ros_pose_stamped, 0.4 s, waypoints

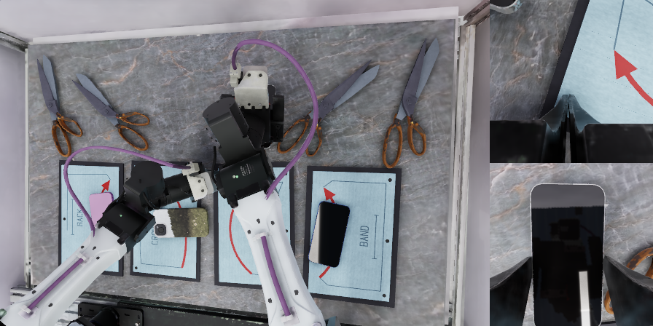R 544 -110 55, 65 -3 -76, -6 -100 -1, 72. L 409 -17 25, 28 -79 -54, -94 -33 0, 0. Camera 456 -199 681, -3 19 -98, 1 -98 -19
right_pose: {position: {x: 0.5441, y: -0.1101, z: 0.0551}, orientation: {x: 0.938, y: -0.029, z: 0.346, w: 0.006}}
right_gripper: {position: 0.0717}
left_pose: {position: {x: 0.4088, y: -0.0171, z: 0.0251}, orientation: {x: 0.716, y: -0.506, z: 0.392, w: 0.278}}
left_gripper: {position: 0.0000}

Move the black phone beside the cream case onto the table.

right_pose: {position: {x: 0.5702, y: -0.0856, z: 0.0511}, orientation: {x: 0.931, y: -0.007, z: 0.365, w: 0.007}}
right_gripper: {position: 0.0558}
left_pose: {position: {x: 0.4049, y: -0.0137, z: 0.0182}, orientation: {x: 0.725, y: -0.505, z: 0.379, w: 0.275}}
